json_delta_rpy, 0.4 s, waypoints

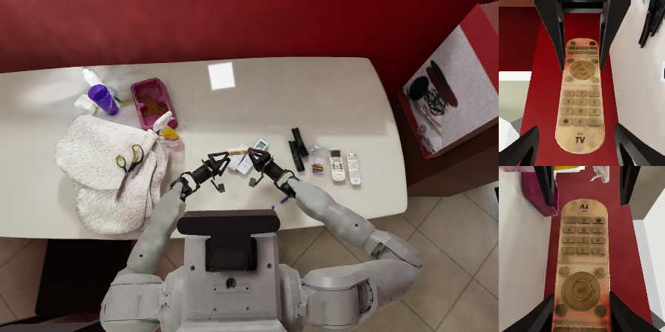R 500 -57 204, 68 73 0, 0 0 100, 44. L 477 38 209, 58 -82 1, 1 0 -100, 63. Camera 79 -27 1302, 31 -2 -95, -2 -100 1

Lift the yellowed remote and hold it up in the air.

{"right": {"position": {"x": 0.1, "y": -0.1, "z": 0.0}, "grip": 0.00}, "left": {"position": {"x": 15.9, "y": -19.9, "z": -1.5}, "rotation": {"roll": 0.2, "pitch": 0.3, "yaw": 0.5}, "grip": 0.69}}
